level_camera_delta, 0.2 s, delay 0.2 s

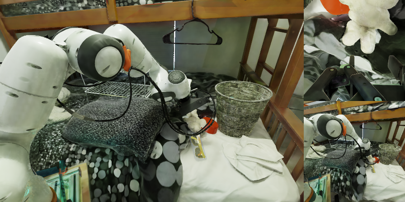R 183 487 784, 28 78 55, -89 43 -15, 58. Camera 669, -3 48 87, 100 6 0

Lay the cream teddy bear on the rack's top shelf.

R507517502502499500500
